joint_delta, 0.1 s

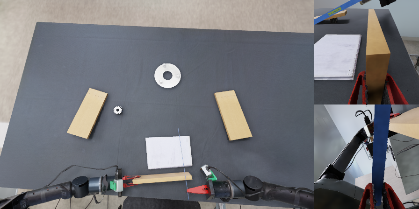R joints -16 110 -45 83 -24 -30, 148 -118 157, -5 100 -4, -38 -5 -92, 12. L joints 22 122 -57 -89 15 155, 175 90 53, 7 -99 -16, -100 -7 -1, 16. Camera 310 -7 872, 24 1 -97, -1 -100 -1

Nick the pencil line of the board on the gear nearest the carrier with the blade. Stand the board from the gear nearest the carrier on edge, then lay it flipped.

R579503495326473663488 L505498500503490497484
